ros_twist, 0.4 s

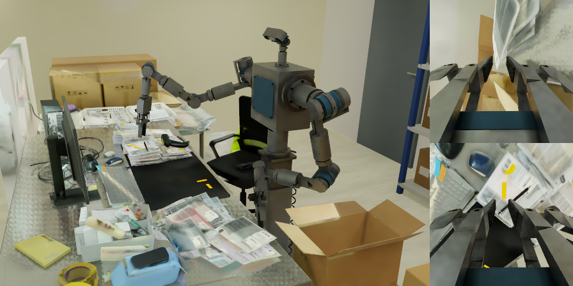R 598 -447 169, 12 -12 -99, -70 -72 0, 26. L 295 429 46, 39 88 -26, 7 -31 -95, 30. Camera 953 1672 886, -33 -88 -34, -94 35 0

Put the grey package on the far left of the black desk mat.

right_twist: {linear: {x: 0.000, y: 0.000, z: 0.000}, angular: {x: 0.00, y: 0.00, z: 0.00}}
right_gripper: {position: 0.027}
left_twist: {linear: {x: 0.000, y: 0.001, z: -0.009}, angular: {x: 0.04, y: 0.00, z: -0.02}}
left_gripper: {position: 0.030}
